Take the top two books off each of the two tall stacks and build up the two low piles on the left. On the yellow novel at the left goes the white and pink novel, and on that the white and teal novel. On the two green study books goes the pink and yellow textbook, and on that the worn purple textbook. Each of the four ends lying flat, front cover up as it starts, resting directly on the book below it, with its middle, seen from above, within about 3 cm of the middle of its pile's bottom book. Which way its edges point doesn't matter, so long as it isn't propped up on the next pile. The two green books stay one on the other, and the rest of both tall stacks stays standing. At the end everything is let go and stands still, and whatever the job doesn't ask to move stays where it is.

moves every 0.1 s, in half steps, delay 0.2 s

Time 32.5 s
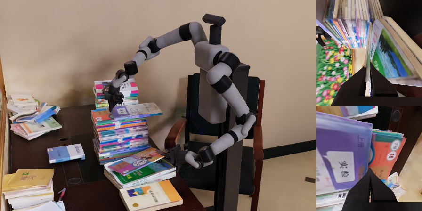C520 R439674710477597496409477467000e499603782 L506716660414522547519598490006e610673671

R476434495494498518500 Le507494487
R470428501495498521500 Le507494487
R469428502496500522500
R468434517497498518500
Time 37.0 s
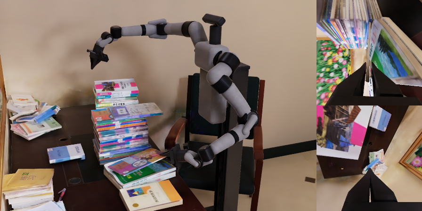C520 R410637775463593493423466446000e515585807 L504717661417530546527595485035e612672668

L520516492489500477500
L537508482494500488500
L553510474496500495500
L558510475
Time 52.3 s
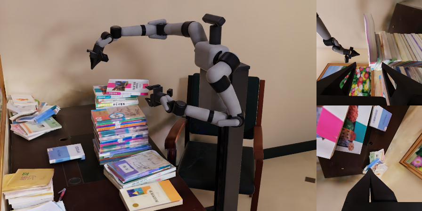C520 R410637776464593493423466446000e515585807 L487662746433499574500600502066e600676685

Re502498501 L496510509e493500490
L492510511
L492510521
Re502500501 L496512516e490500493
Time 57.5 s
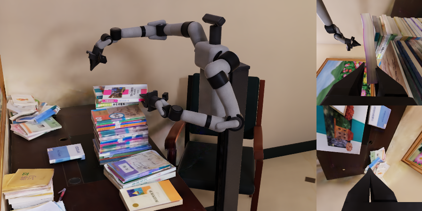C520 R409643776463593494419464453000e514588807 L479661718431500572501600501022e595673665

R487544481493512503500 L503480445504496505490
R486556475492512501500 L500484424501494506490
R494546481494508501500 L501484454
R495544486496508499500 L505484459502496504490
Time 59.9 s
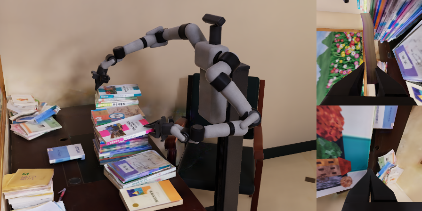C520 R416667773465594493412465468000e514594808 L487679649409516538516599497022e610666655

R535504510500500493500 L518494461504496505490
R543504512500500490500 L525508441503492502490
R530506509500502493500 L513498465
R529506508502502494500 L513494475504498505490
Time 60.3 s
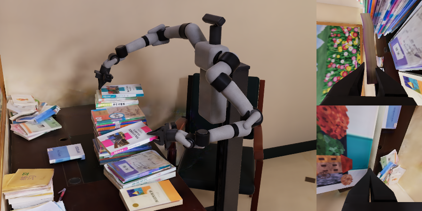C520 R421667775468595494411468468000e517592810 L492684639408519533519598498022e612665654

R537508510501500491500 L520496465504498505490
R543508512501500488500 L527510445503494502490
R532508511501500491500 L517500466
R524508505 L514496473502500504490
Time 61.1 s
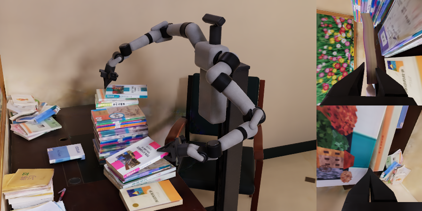C520 R428667778472596495410472468000e521588813 L503697623407525527527596503022e614663651

R501478496 L515496459504498505490
R496466495 L523508445503494502490e480500490
R491468491 L510498463e481506499
R475452494499492504500 L504496471501498508490
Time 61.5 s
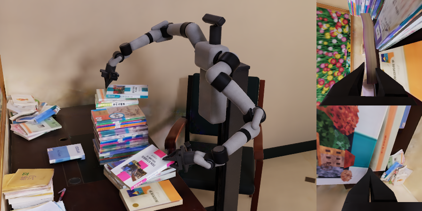C520 R429665778475597496409475468000e521587813 L510704615408529526531595505022e612662649

R466442495501488506500 L507502466501498508490
R464442496503488507500 L508508464501498506490
R460440494503486510500 L504512478500500507490e465510497
R462444495504484508500 L494506488499502512490e459512502
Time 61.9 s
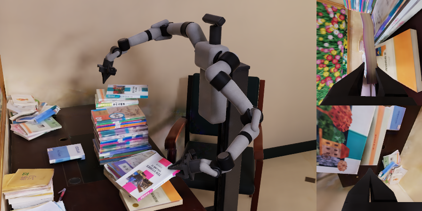C520 R424655777472596494412472463000e520586812 L515711609408531523533594508022e608662648

R462444495504486508500 L490508490500500510490
R475460494503490507500 L490500493500500507490
R480468493502492504500 L489490495
R481472496502492504500 L490488497
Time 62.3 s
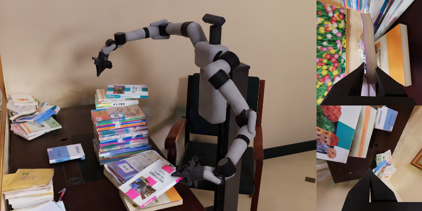C520 R417646776467594493417468454000e518586810 L516715607407527524530595508022e604663648

R480468498504492505500 L490486497e486510509
R482470497502492504500 L490486497e483512513
R485476497502494504500 L490488497
R488482499 L490488497
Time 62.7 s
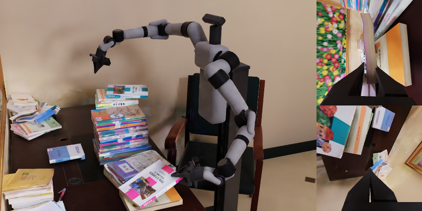C520 R414642776466594493420468449000e517586809 L516715607407527524530595507022e603664648

R491484496500496503500 L492488497
R490480497 L492490497
R488480499500496503500 L493492500
R491482499503496502500 L494492498
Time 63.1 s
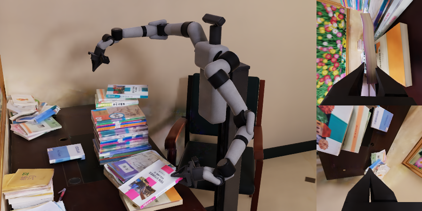C520 R412639776465593493422466448000e516586808 L516715607407528524530595507022e602664649

R494488498 L498494499e491508509
R497492498 L501496498e491506509
R498492499
R498492499
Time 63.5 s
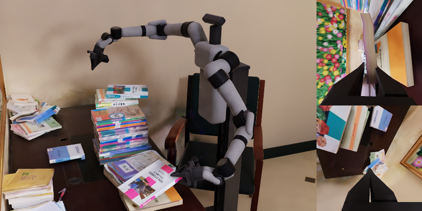C520 R411638776464593493423467446000e515586808 L515714607407527524529595507022e601665649

R497492500
R498494499
hold
hold
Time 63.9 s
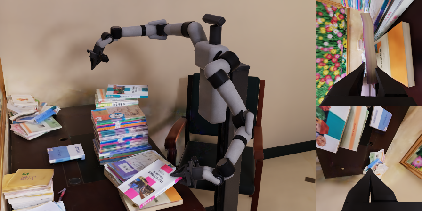C520 R411637776464593493423466446000e515586808 L515715607407527524529595507022e601665650

hold
hold
hold
hold
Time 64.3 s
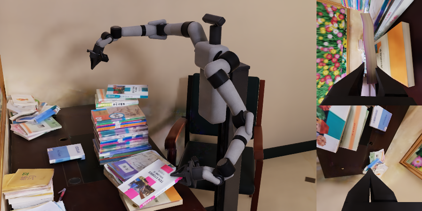C520 R411637776464593493423466446000e515586808 L515714607407527524529595507022e601665650

L498520499497500488540
L497540498493500475540
L500552497492500470539
L504552501493500468518
L528538495496500478500
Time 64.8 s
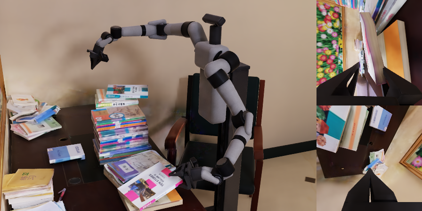C520 R411637776464593493423466446000e515586808 L515719606410538523540592504062e600665650

L549520491498500489500
L567512486499500494500
L574516489500500493500
L561490497500500493500
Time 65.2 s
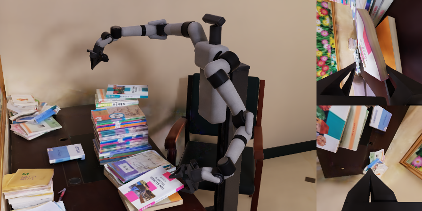C520 R411637776464593493423466446000e515586808 L520721604413544522545589502066e602665650

L550462499500500493500
L512464528498500496500
L484490557496498495500
L482512566501496496500e534518552
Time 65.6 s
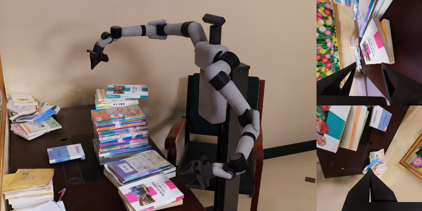C520 R411637776464593493423466446000e515586808 L526710601412544520545590499066e609665653

L486520557502494494500e532514548
L479518556497494493500
L466512564498494496500
L479518549
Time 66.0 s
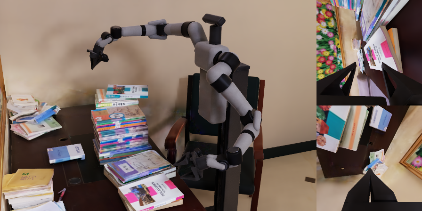C520 R411637776464593493423466446000e515586808 L519708613411542516543590499066e612669662

L486522547499496494500
L477518555496496495500
L467510570498496496500
L485520548502496494500
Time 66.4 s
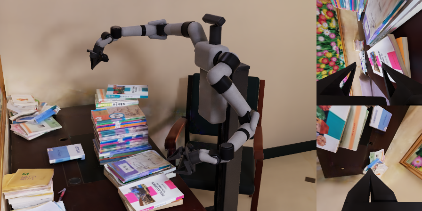C520 R411637776464593493423466446000e515586808 L512706622409540513540592498066e612672671

L490520545501498496500
L485518556498500496500
L474506577500502500500
L481506575502504501500
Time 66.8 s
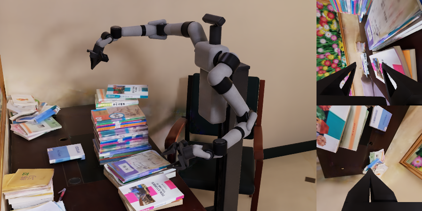C520 R411637776464593493423466446000e515586808 L507706630409540512540592497066e612674678

L487508572502506501500
L490506572503508502500
L493504574503510502500
L497504576505512504500e504500532
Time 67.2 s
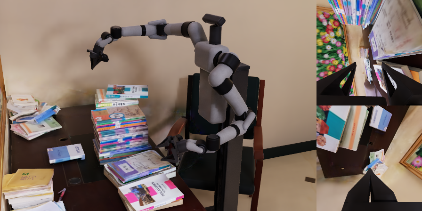C520 R411637776464593493423466446000e515586808 L501703646408535517534594496066e612676686

L500504579504514505500e505500531
L504502580505518506500
L509500580506520505500
L510500581505522504500
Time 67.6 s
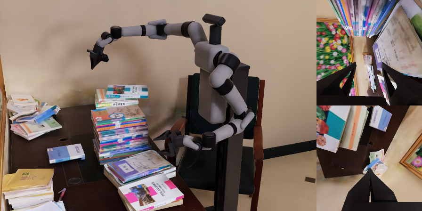C520 R411637776464593493423466446000e515586808 L499700660407527526527596495066e612676690

L510508554502514501500
L513508554503514502500
L514504569505520504500
L514500587506524505500
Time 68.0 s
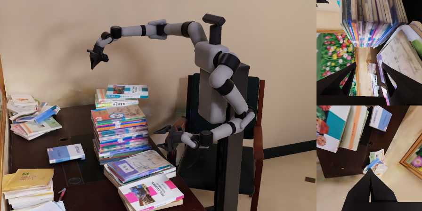C520 R411637776464593493423466446000e515586808 L499698670409522536521598495066e613675691

L510506554502514501500
L510506554503514502500
L513502568504520505500
L513498585505524506500
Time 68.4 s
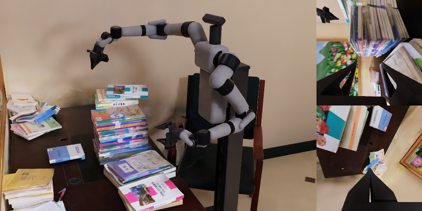C520 R411637776464593493423466446000e515586808 L500696683414515548514599495066e614675691

L511506553502514501500
L509502553502514501500
L507496566502518504500
L506488583505522506500
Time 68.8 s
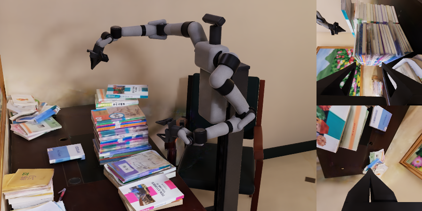C520 R411637776464593493423466446000e515586808 L502694695419509559509600497066e614675690

L505498548500512503500e504498484
L502496546500510500500e506498485
L497486559499512502500
L493476574502514504500
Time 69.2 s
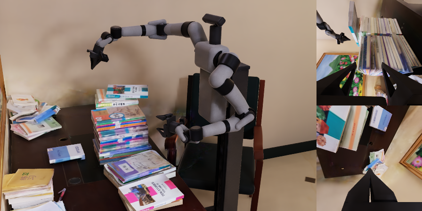C520 R411637776464593493423466446000e515586808 L502690706426503568503600499066e613675689

L481470578499510502500
L474460585498506499500
L464442588e482502512
L459442581e477502508
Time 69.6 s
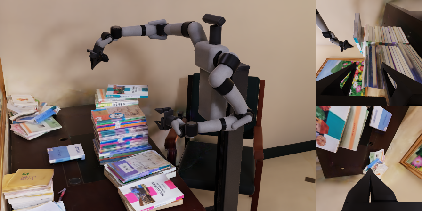C520 R411637776464593493423466446000e515586808 L499681722433498574499600502066e611676690

Re500500500 L476470547e484502491
L476476547
Re500500500 L483496530496500495500e487502491
Re500500500 L495498524e494500478
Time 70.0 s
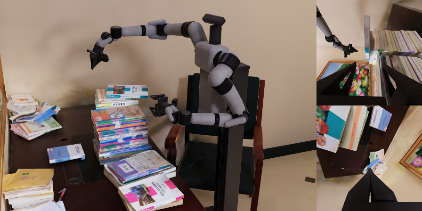C520 R411637776464593493423466446000e515586808 L492672733432499573499600501066e607676690

Re500500500 L498520499495498494500e501498464
L488496538496500495500
Re500500500 L491490540e486500495
Re500500500 L493498520e491500481
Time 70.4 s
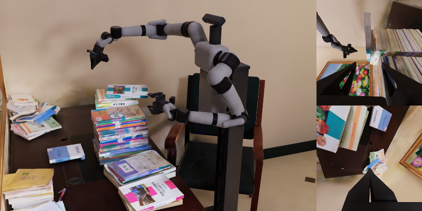C520 R411637776464593493423466446000e515586808 L490669738432498574499600501066e605676687

L486518519495498494500
Re500500500 L493516527496502495500e488500489
L490510537
Re500500500 L492512519e488500489
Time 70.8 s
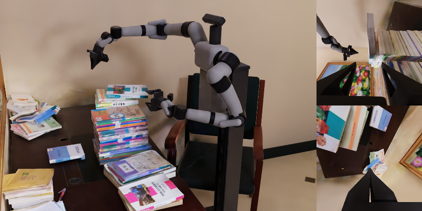C520 R411637776464593493423466446000e515586808 L488666743433497574498600502066e602677685

L492514529
L493512520
Re500500500 L500514517e496498492
L497510518
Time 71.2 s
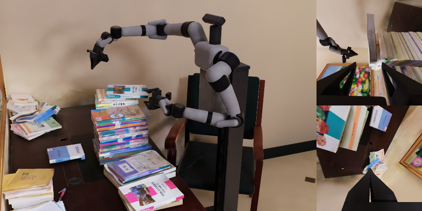C520 R411637776464593493423466446000e515586808 L485667746433499574499600500066e598677684

L494514525
Re500500500 L498514520e492500497
L496508516
L496508516
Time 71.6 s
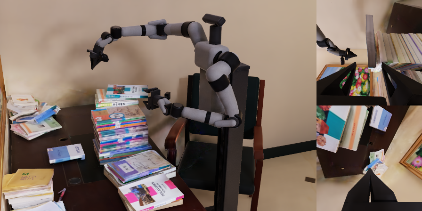C520 R411637776464593493423466446000e515586808 L484667748433499574499600500066e597677684

L499512522
Re500500500 L499510514e495498494
L498510513
L498512516
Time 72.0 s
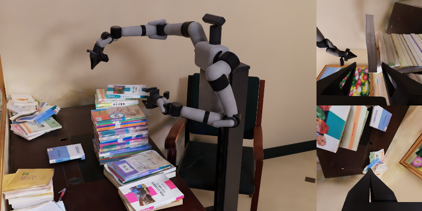C520 R411637776464593493423466446000e515586808 L483667750432499574499600500066e594677683

L498514520
L500510517
L500508510
L503510507
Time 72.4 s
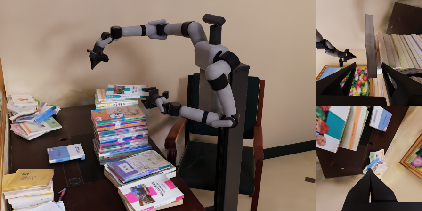C520 R411637776464593493423466446000e515586808 L482667752433499574499600500066e593677683

L504510508
L504510508
L504510505
L500508503
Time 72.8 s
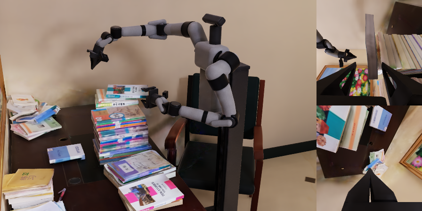C520 R411637776464593493423466446000e515586808 L482667753433499574499600500066e593677683

L502504501
hold
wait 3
L500500500501500498460
L500500500501500498460
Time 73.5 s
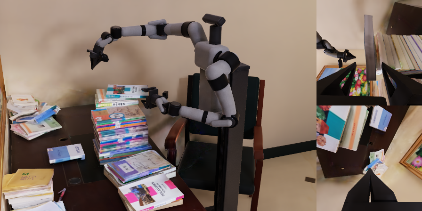C520 R411637776464593493423466446000e515586808 L482668753433500574500600500066e593677684

L500500500500500500460
L500500500500500500470
L500500500500500500480
L500500500500500500480
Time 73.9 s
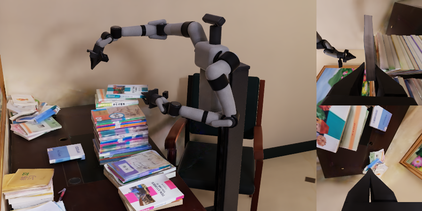C520 R411637776464593493423466446000e515586808 L482668753433500574500600500021e593677684

L500500500500500500480
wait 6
L500478500503500502490
L500454500506502505490
L499444487509502509490
L497440473510502510490
